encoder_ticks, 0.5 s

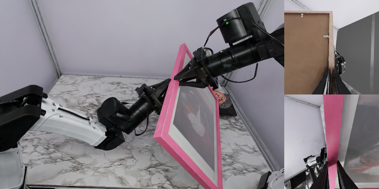R joints 47 86 109 -67 -19 68, 214 -93 377, 24 72 -65, -13 -64 -76, 20. L joints -67 108 60 80 -12 -113, 222 -64 355, 50 -69 51, 13 65 75, 14. Camera -167 24 640, 76 -2 -65, 1 -100 4
2580,3031,3290,1290,1826,2827,20,1282,3282,2729,2953,1907,765,14

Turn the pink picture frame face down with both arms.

2587,2952,3063,1634,1826,2918,0,1398,3133,2698,2709,2114,822,0
